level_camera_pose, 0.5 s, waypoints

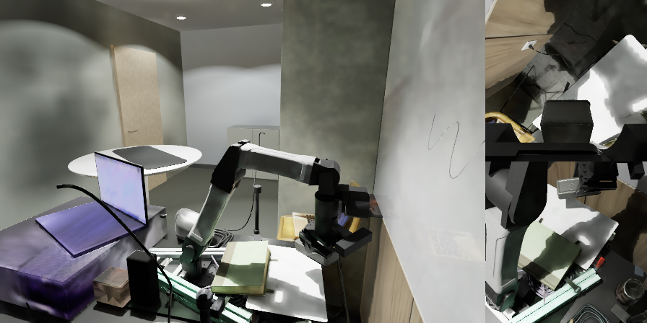R 202 428 693, 11 98 18, -86 19 -47, 44. Camera 585, 0 25 97, 100 0 0
R550607423511598518414519453044

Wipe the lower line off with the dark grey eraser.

R543621426486597519417499445030
